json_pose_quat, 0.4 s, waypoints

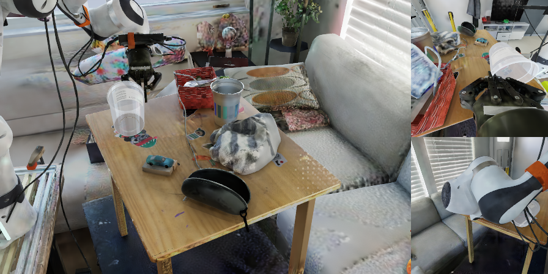R 400 233 54, 2 -86 -51, -100 -4 2, 6. Camera 417 -823 647, 13 80 -58, 99 -16 0
{"arm": {"position": [0.400, 0.233, 0.054], "rotation": [0.350, 0.630, -0.598, 0.352], "gripper": 0.006}}

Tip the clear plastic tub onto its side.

{"arm": {"position": [0.403, 0.234, 0.054], "rotation": [0.349, 0.625, -0.600, 0.357], "gripper": 0.000}}
